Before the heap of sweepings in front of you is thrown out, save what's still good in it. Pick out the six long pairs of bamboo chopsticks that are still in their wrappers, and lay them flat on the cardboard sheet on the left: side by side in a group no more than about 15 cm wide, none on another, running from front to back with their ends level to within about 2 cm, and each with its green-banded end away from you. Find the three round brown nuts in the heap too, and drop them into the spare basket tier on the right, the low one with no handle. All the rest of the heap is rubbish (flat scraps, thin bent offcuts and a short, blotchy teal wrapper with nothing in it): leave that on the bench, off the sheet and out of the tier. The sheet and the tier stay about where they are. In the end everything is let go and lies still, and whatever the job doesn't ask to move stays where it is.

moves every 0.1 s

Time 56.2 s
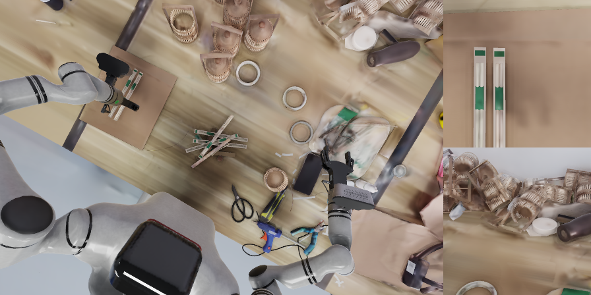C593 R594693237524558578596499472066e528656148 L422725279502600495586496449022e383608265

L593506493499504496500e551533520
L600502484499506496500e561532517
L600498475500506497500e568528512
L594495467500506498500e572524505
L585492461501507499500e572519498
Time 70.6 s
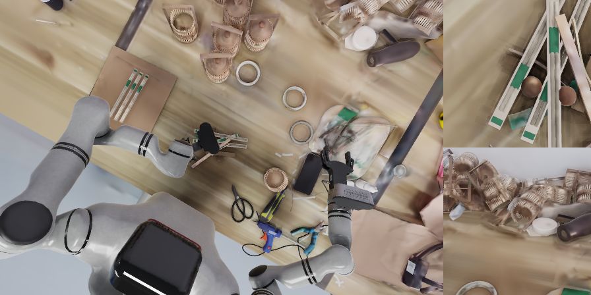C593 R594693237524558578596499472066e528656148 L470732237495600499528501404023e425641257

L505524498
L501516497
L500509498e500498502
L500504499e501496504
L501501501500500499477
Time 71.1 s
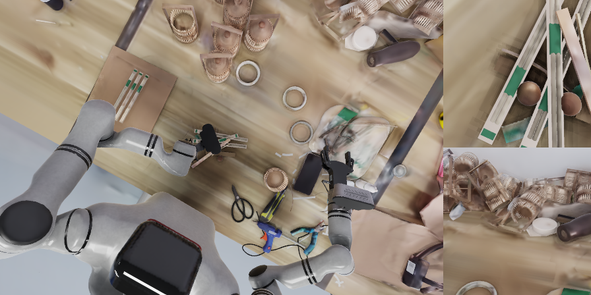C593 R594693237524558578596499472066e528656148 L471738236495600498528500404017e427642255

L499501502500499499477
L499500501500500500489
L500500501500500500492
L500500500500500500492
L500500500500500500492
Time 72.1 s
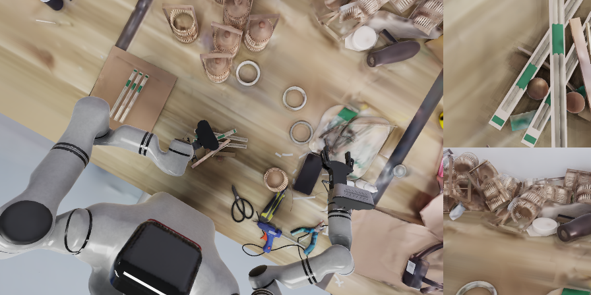C593 R594693237524558578596499472066e528656148 L471732237496600498540500408009e424640257

L494479503500489500492e495493509
L495482503500489500492e496493508
L496484505501490500492
L497491503500495500492
L498498500
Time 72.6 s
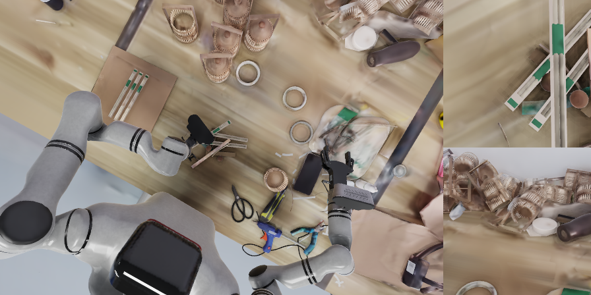C593 R594693237524558578596499472066e528656148 L469725238497600497553499415009e421638260

hold
hold
hold
L487500506500497500492
L474500512501494500492
L466501517501493501492
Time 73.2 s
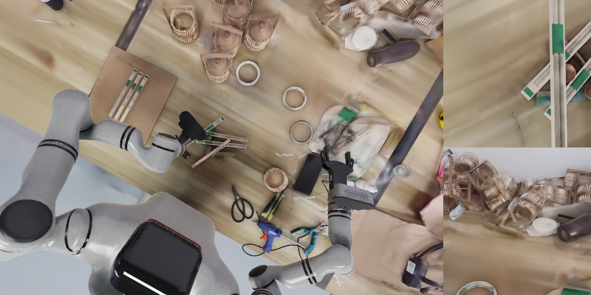C593 R594693237524558578596499472066e528656148 L462725240497600497557499418009e414637260

L466501516501493500492
L466501517501493500492
L466501516501493500492
L467500516501493500492
L466500516500494500492
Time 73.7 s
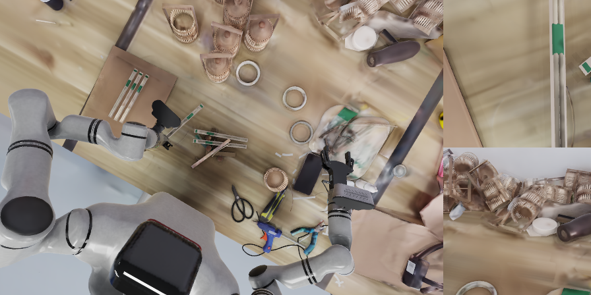C593 R594693237524558578596499472066e528656148 L446725248498600498566499425009e396632260

L466500516500493500492
L465500516501493500492
L466500515501493500492
L466500515500493500492
L466500515500493500492
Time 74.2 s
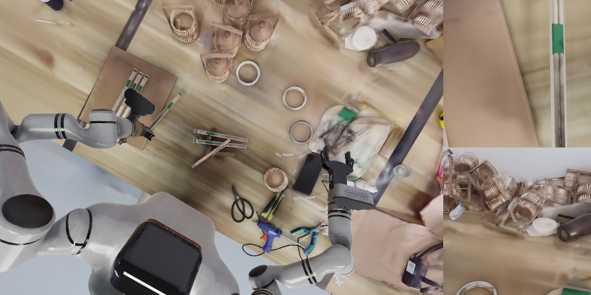C593 R594693237524558578596499472066e528656148 L430725256500600498575499433009e380624256

L465500516501493501492
L465501515501493501492
L466502515501493500492
L466508514501493500492
L468512513500493500492
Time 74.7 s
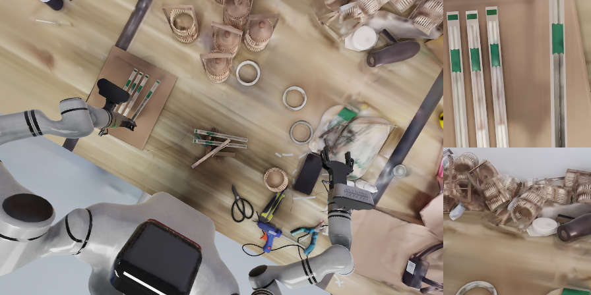C593 R594693237524558578596499472066e528656148 L413727264500600500582499442009e370616250

L477521509500493500492
L485528507501492500492
L496527499500496500492
L501522498
L504514499
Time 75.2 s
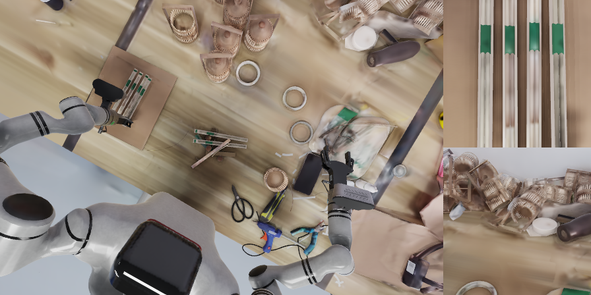C593 R594693237524558578596499472066e528656148 L407739266499600500586500449009e370621247

L503507500
L503502500500500499515
L502501500500500499515
L500500500500500500512
hold
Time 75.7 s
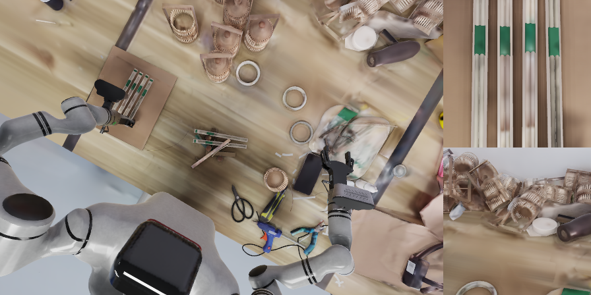C593 R594693237524558578596499472066e528656148 L408740266501600500586499449022e370621247

hold
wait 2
L499488501
L499476500
L502460500
L503451497e490462509
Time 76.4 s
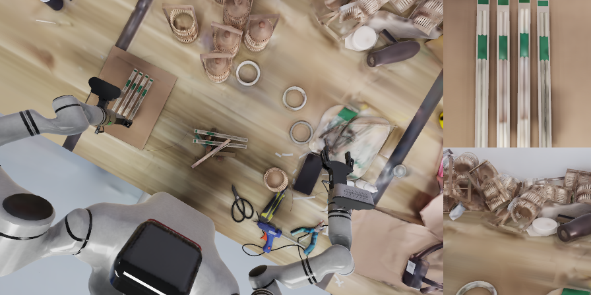C593 R594693237524558578596499472066e528656148 L409728265501600500586499449023e368615248

L501470499
L498491502
hold
hold
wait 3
L507500501500503499500e503503503
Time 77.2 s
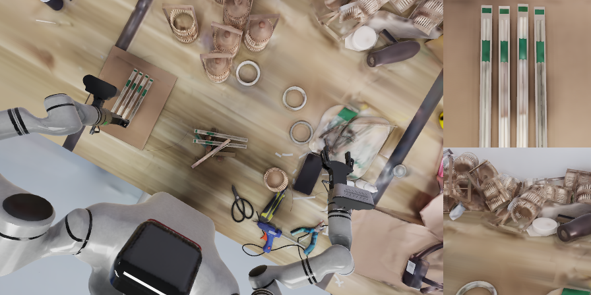C593 R594693237524558578596499472066e528656148 L409723266500600500586500448023e368611250

L521503504500510499500e511512509
L541506507499518499500e523524518
L561507507499526498500e537532524
L576504503499532497500e550535527
L583501495499537498500e561534526
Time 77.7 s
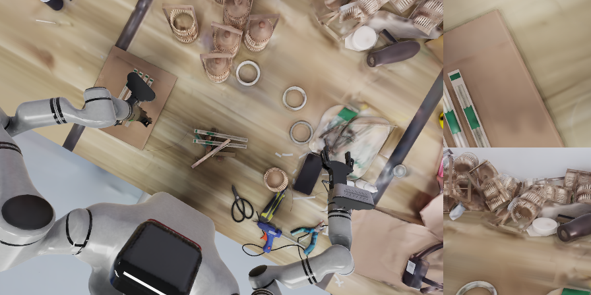C593 R594693237524558578596499472066e528656148 L434725268501600499555499416023e385622260

L583496487499540500500e570529523
L578492479500541501500e574523517
L567490475500539503500e572516509
L552490474500534504500e563511502
L538490477501526503500e548506497
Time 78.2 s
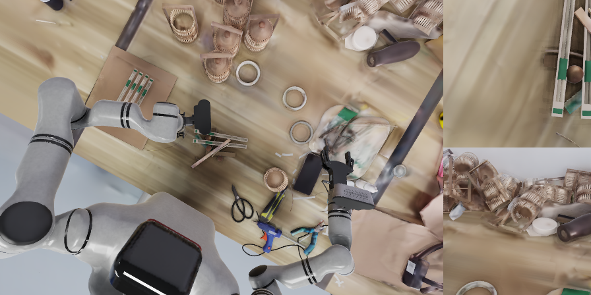C593 R594693237524558578596499472066e528656148 L466721258495600500490500400023e417631266

L522494484501515502500e529503497
L508498493500506501500e511501498
hold
hold
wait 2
L511509497
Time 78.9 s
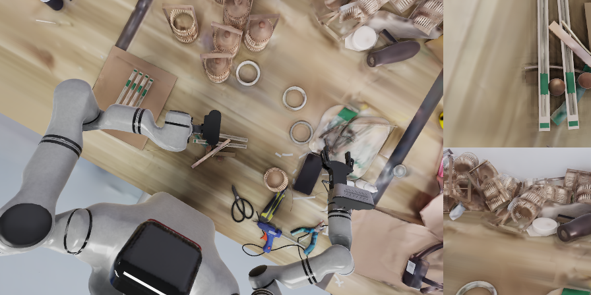C593 R594693237524558578596499472066e528656148 L471720255493600501481500402023e425632264

L522519496
L527523493
L525524493
L517528494
L511531495
